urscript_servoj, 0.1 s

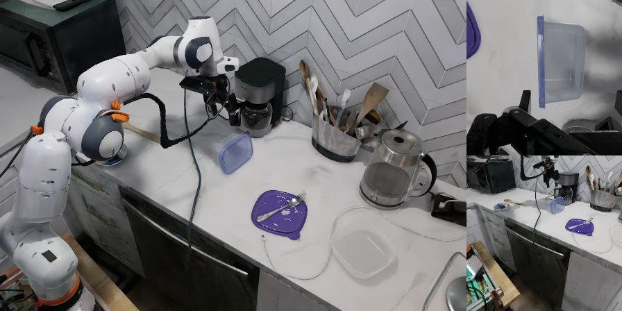R joints 7 27 2 -72 -17 97 12, 695 31 181, -1 -28 -96, 2 96 -28, 83. Camera -45 -733 1055, 51 50 -70, 70 -72 0
servoj([0.1146, 0.4752, 0.0398, -1.2533, -0.2976, 1.6944, 0.2168])
rq_move(2)

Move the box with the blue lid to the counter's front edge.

servoj([0.1002, 0.4443, 0.0320, -1.4015, -0.3021, 1.8205, 0.2129])
rq_move(0)
